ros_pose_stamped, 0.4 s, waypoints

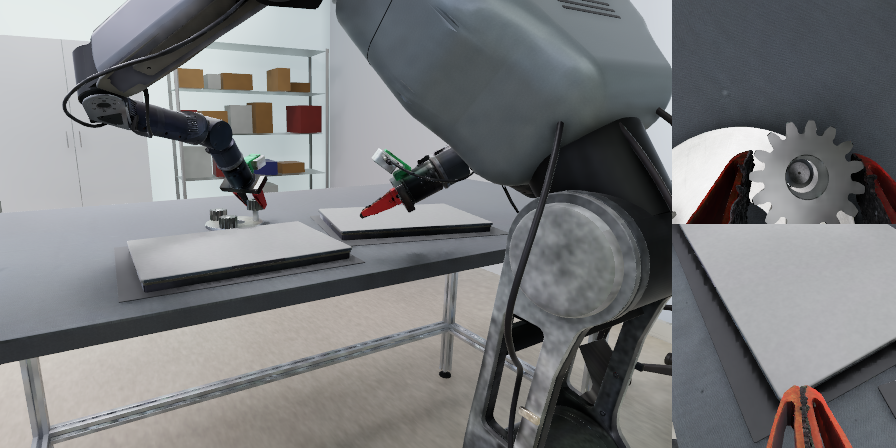R 153 10 88, 44 75 -49, 86 -51 0, 0. L 531 98 48, 39 -51 -77, -79 -61 0, 42. Camera -509 451 254, 85 -48 -23, -49 -87 0
right_pose: {position: {x: 0.1535, y: 0.0098, z: 0.0877}, orientation: {x: -0.749, y: -0.429, z: -0.439, w: 0.251}}
right_gripper: {position: 0.0000}
left_pose: {position: {x: 0.5307, y: 0.0978, z: 0.0484}, orientation: {x: 0.844, y: -0.416, z: 0.304, w: 0.150}}
left_gripper: {position: 0.0417}

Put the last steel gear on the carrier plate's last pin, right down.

right_pose: {position: {x: 0.1535, y: 0.0098, z: 0.0876}, orientation: {x: -0.749, y: -0.429, z: -0.439, w: 0.251}}
left_pose: {position: {x: 0.5313, y: 0.0979, z: 0.0399}, orientation: {x: 0.846, y: -0.413, z: 0.304, w: 0.147}}
left_gripper: {position: 0.0281}
